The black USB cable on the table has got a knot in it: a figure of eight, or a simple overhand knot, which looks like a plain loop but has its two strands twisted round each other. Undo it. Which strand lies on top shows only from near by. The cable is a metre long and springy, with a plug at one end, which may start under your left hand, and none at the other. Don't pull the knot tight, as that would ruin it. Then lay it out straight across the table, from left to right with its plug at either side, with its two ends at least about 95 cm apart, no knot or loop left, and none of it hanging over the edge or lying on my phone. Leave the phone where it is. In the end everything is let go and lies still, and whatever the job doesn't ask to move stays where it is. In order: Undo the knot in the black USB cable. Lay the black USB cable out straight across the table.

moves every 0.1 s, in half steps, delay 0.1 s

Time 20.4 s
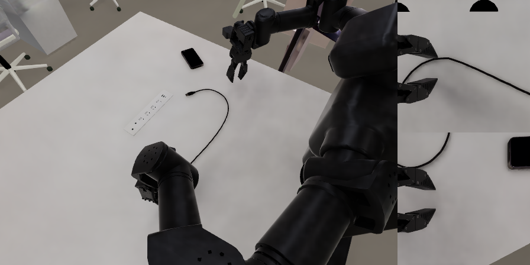C559 R546696446501600498585500552045e627618452 L475697292497599489598501482048e512594239

R427496492501444502505e408480486 L516496453504460502500
R428496491503442501506e401472481 L514498454506458501506
R429494496504442502505 L515496455507458503500e552578452
R429494493503442501506 L515496455507458503505
R431494492503444501500 L517496454506460501500
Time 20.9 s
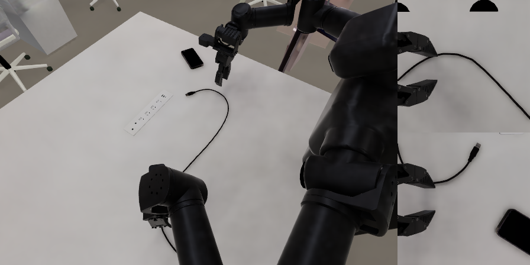C559 R529696442500600499545501589053e603614446 L480697279499600493598502521055e523607226

R427492490501444502506 L513496452506460501505
R427492490501444502505 L515496451506458501500
R427488485500444500506 L512494448504456502505
R424488482502436499500e426426435 L507490439503452505500e533462474
R427488490504434499500e436428440 L505490441503454505500e539476473
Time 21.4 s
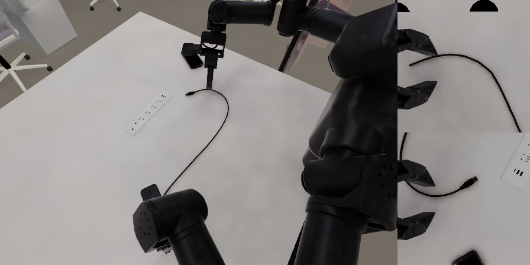C559 R514698437499600496505504600060e582607432 L485697268501600497585500552061e532610220

R426484498507430500500e445436441 L503490444502460503500
R442482504509440499500e459452451 L498494462501474502500
R460484508508452497500e471468464 L500498478501484502500
R481488511508476497500 L498498490501492502500
R495494511504496499500 L498498497e499488498
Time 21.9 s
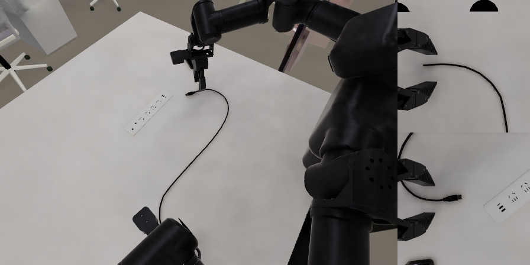C559 R504696435500600498470502595061e574599424 L486696260500600499572500569062e539609216

R496496508 L497498499e496486501
R496496505
R496496505
R496496505 L496498501
R498496504
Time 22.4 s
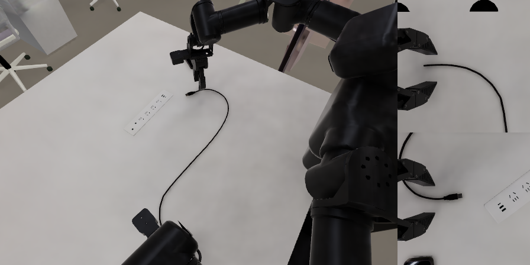C559 R504696436501600499469501595061e573599423 L486696260500600499571500570062e539607216

R498498504
hold
hold
hold
hold
R502504499500500500489 L500504500500500500489
